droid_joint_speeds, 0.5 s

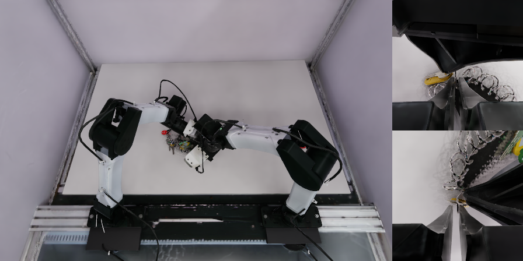R joints 49 103 61 -28 -2 -88, 277 -32 44, 20 29 -94, 63 69 35, 3. L joints -28 123 74 -32 68 91, 286 -6 44, -38 -85 -36, -87 46 -18, 2. Camera -115 -1 853, 49 3 -87, 0 -100 -3

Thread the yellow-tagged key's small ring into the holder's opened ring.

[0.00, 0.00, 0.00, 0.00, 0.00, 0.00, 1.00, 0.00, 0.06, 0.06, -0.07, 0.07, 0.07, 1.00]
